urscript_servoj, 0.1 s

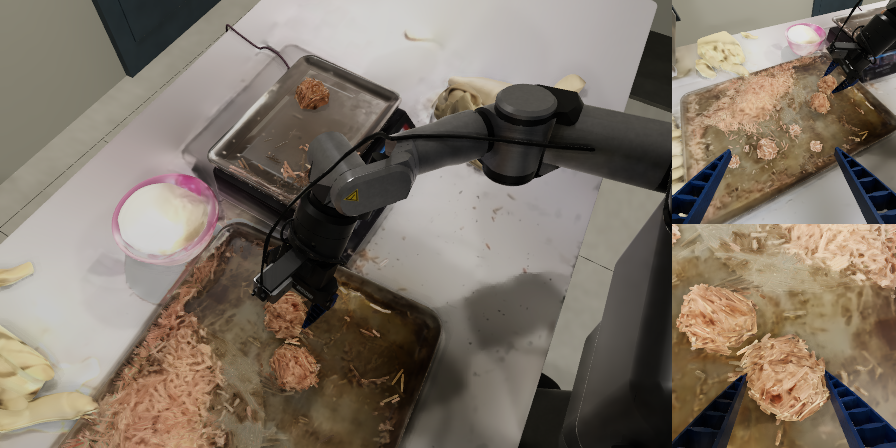R joints -89 -20 63 -51 88 -64 56, 483 126 19, 8 49 -87, 99 -16 1, 73. L joints 44 59 90 -122 -56 -81 -68, 243 414 269, 75 -31 -58, -37 -93 1, 101. Camera 288 341 770, 24 -46 -86, -87 -48 2
servoj([-1.5553, -0.3443, 1.1001, -0.8975, 1.5294, -1.1168, 0.9811]) # right
rq_move(72) # right
servoj([0.7710, 1.0227, 1.5636, -2.1254, -0.9826, -1.4157, -1.1870]) # left
rq_move(0) # left

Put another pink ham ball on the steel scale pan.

servoj([-1.5630, -0.3489, 1.0962, -0.9007, 1.5268, -1.1247, 0.9855]) # right
rq_move(78) # right
